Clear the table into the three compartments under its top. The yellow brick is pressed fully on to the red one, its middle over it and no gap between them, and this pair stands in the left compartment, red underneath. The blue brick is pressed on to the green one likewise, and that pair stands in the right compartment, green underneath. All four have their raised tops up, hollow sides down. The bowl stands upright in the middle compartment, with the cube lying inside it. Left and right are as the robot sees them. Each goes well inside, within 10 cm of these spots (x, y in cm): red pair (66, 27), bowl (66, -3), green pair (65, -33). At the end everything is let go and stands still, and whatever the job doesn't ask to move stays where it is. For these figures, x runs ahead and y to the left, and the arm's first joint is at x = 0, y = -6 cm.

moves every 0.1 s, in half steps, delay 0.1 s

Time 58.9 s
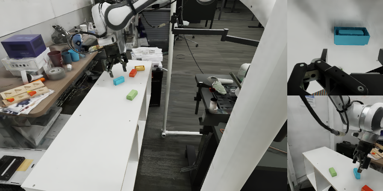C537 R466609443520596480571500570088e564500446

R494500509505506504500
R496500508505506504500
R499500506
R504498502
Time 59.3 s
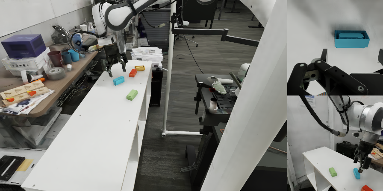C537 R465609444518596481573500568088e564500446

R506498498
R505498497
R505498497
hold
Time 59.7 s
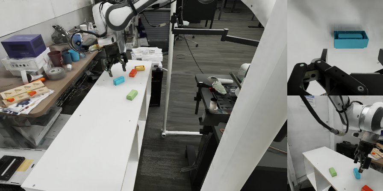C537 R465609444518597482573500568088e564499446

hold
hold
hold
hold
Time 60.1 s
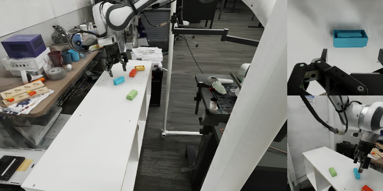C537 R466609444518597482573499568088e564499446

R497512499
R497522499
R497534499
R496542498
R495542496
R492542496
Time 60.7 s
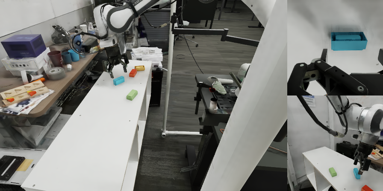C537 R466612445518597483573499568087e564499446

R492538496
R491536497
R489528498
R489526498
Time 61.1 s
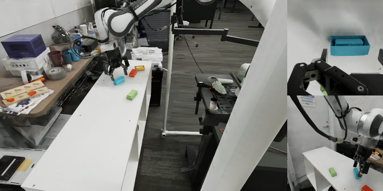C537 R467616445518597482573499568087e564501446

R489526498
R486526497
R486526497
R486524497
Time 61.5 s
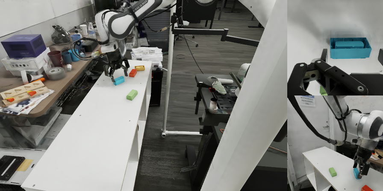C537 R467618444518597482573499568087e563502446

R487520499
R486516500
R486514500
R486512500
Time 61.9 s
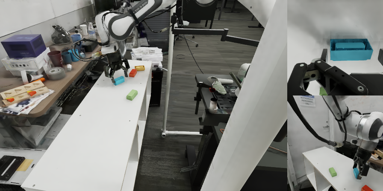C537 R467619444518597483573499568087e563503446

R486512500
R486512500
R489510498
R492506498
R496500498
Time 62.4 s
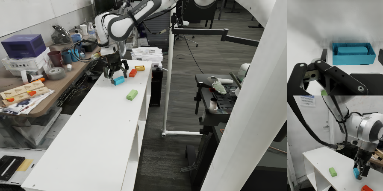C537 R466621444518597482573499568087e562505446

R499496498
R502494499
R503492498
R505494497
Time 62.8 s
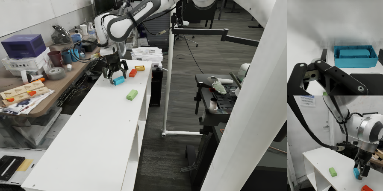C537 R465621444517597482574500568087e562506446

R506496498
R507496500
R508498502
R506498501
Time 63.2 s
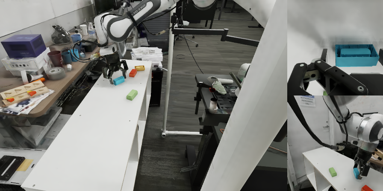C537 R465621444517597482573500568087e562506446

R506498501
R504498502
R504496502
R503498501
hold
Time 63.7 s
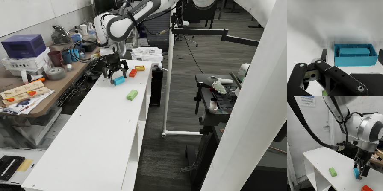C537 R465621444518597482573500568087e562506446

hold
hold
hold
R502498499500500500460
R502498499500500500460
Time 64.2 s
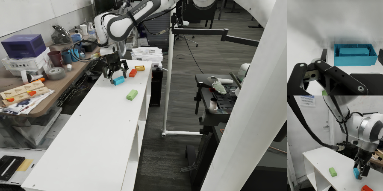C537 R465620444518597481573500568086e562506446

R503498501500500500460
R503498501500500500460
R503498501500500500460
R503500501500500500460
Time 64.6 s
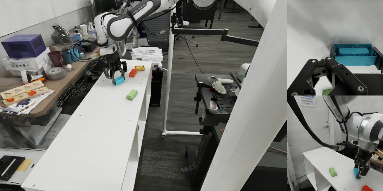C537 R465620444518597481573500568064e562505446

R502484499500502500460
R502468499500504500490
R502452496500514500490
R503440493502522499490
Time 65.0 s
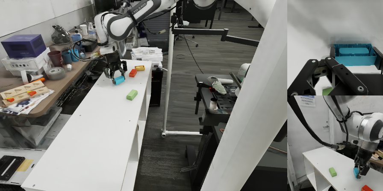C537 R465619444517597481573500568064e563504446

R509450485502536499490
R513466477499546498490
R517484472497556499490
R515498471497560502490
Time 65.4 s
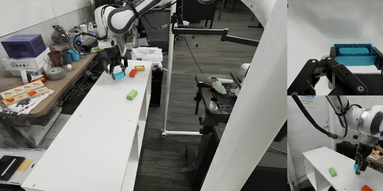C537 R466612444516597481582498557064e565499447

R515504471498562504490
R515504471498564504490
R513502472499564503490
R514500474499564503490
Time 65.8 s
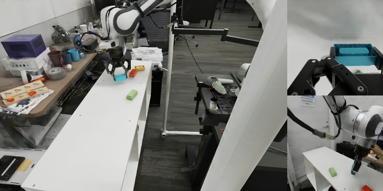C537 R468613440510597476594499533064e569495449

R511506481501556502490
R508514487501550502490
R504518495501538502490
R499520498502530503490
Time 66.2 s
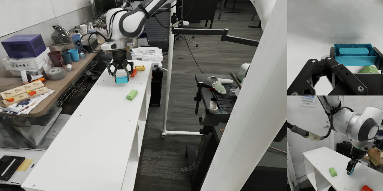C537 R470615436504597475599498510064e571491449

R494518502501522504490
R491518504501518504490
R488512503501514504490
R486512504501514504490
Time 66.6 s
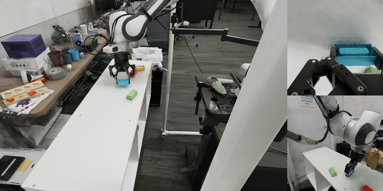C537 R472618436503597475600498504064e571491449

R484514501501512504490
R484514501501512504490
R482516502499510503490
R481514500499510503490
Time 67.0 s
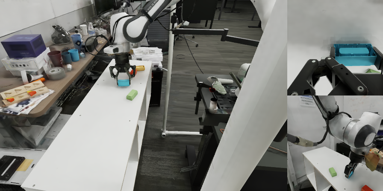C537 R473619436502597475600498502064e571491449

R478512500501510504490
R477510498501510504490
R477510498501510504490
R477510498501510504490
R478510500501510504490
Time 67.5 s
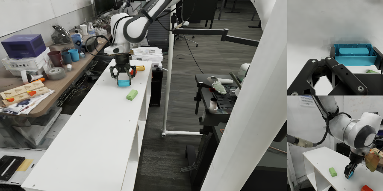C537 R473620437502597475600498502064e571491449

R482508498499508503490
R487506499
R491504501
R492504503
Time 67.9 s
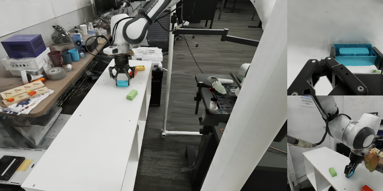C537 R471620436500597475600500498064e570491449

R495504503
R497504502
R498504501
R498504501
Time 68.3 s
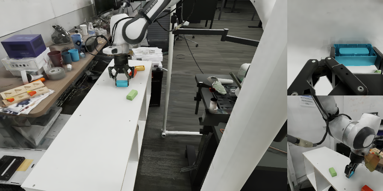C537 R470620436500597475600500498064e570492448

R498504501
R500504500
R500504500
R500504500
R500504500
R500504500
R502504499
R502504499500498500524
R502504499500498500524
R502504499500498500524
R500500500500498500518
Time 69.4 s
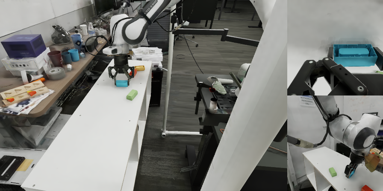C537 R470621436500597475600500497075e570492448

R498478504506498501508
R496458505511498502500
R499450506524498501500
R504446507536500500500
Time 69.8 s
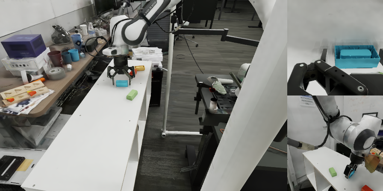C537 R469621436499597475600500497088e569492448

R510454508549500499500
R518464505558502498500
R523470506563502497500
R524472508564502499500
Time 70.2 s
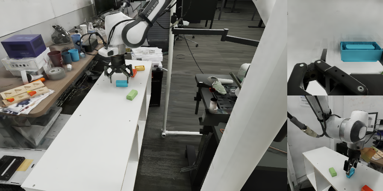C537 R467618436500600496600500498088e566487439

R524472511562502500500
R523472513562502500500
R525474517562504500500
R528474520562504500500
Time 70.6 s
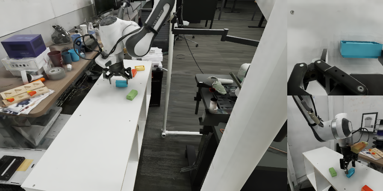C537 R466618436500597526600500499088e561483425

R528472520562506500500
R525470520562506500500
R520470520562506500500
R516472521562504500500
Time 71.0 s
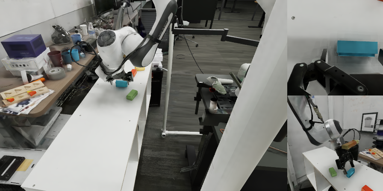C537 R468617436501585552600500499088e557484413

R510482519560504501500
R505492518556504501500
R502502518547504502500
R499508520537504502500
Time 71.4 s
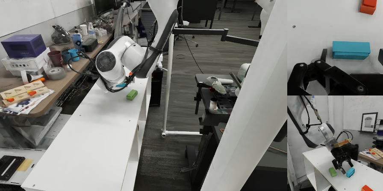C537 R470616436501568574600499499088e553487403

R500506522526504502500
R498504523519504504500
R500502522515504505500
R502500521514504503500
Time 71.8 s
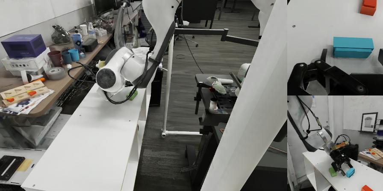C537 R469619437501559581600499500088e550493398

R504500517514504503500
R504496514511504502500
R503492512509504503500
R504490514509504503500
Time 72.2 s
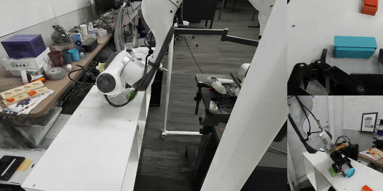C537 R469620437501557582600499499088e549495397

R504486514508504504500
R507486514507504503500
R507490510506504501500
R504494507
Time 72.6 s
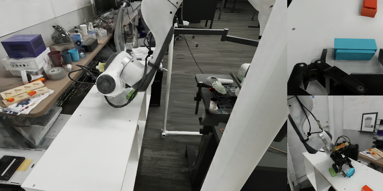C537 R469620438502555584600500498088e549495397

R502496503
hold
hold
hold
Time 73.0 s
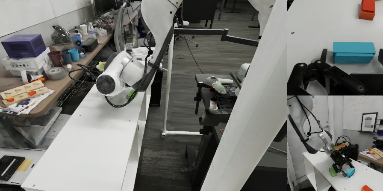C537 R470619439502554584600500497088e549495397

hold
R501502497498500501460
R501502497498500501460
R501500497500500500460
R502500499500500500460
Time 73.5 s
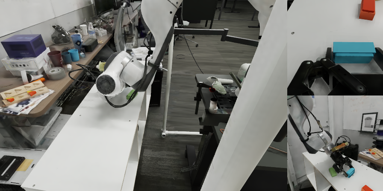C537 R470619439502554584600500497070e549495397

R502500499500500500460
R503500501500500500460
R503484501494506499460
R504468502490512499490
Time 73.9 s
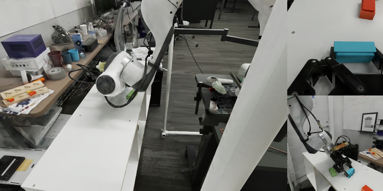C537 R469619439502554584600500497064e549495397

R504450499481524500490
R509438496474532500490
R514444488467538500490
R517456482463540503490
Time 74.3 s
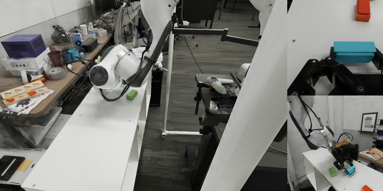C537 R469614439509559580599503486064e550493400

R521474477462542504490
R523486473460542505490
R522494468459542508490
R520494468461544509490
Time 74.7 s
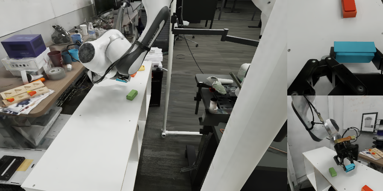C537 R471610437522572566594503465064e552490405

R520492468463544513490
R517492467463546517490
R516492466466546520490
R512492463466546525490
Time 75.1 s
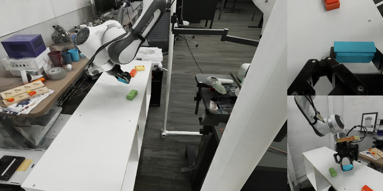C537 R474610434531582548584500445064e554488411

R512492463467544526490
R516492463468544528490
R522490464470544531490
R525488465473546532490
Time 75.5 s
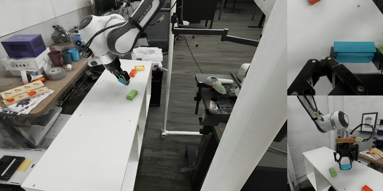C537 R474610430529591529570500428064e557485416

R527486465476546533490
R527484465476546533490
R528484467479546533490
R530482469480546535490
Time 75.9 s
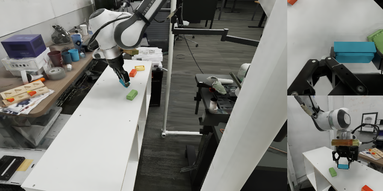C537 R475611426520597513552501415064e562479421

R531482470483548535490
R532480472484548537490
R532480472487548538490
R531478475489548538490e553438475
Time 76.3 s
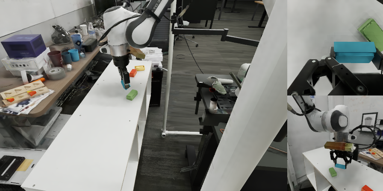C537 R477611422505600502532500405064e567473422

R532476476492548539490
R534476482494548538490
R533474488498548537490
R531474489501548538490
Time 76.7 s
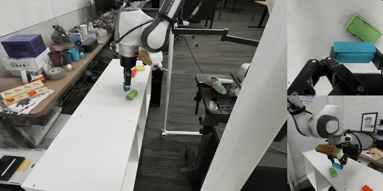C537 R478611418487599498510499401064e571468420

R527472490503546537490
R524472489506542534490
R521470491505536530490
R518468495504532528490
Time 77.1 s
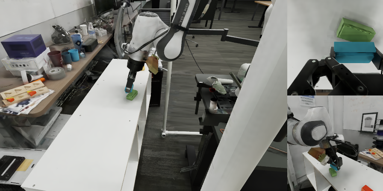C537 R481611415472596503488500401064e572465410

R515468497506530527490
R513468501506530527490
R509476503507532529490
R506488501507534529490
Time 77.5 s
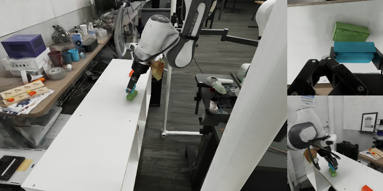C537 R483609413463592511474501403064e571464396

R501500509508530526490
R498506516508524523490
R494500523509518521490
R493496529507514517490
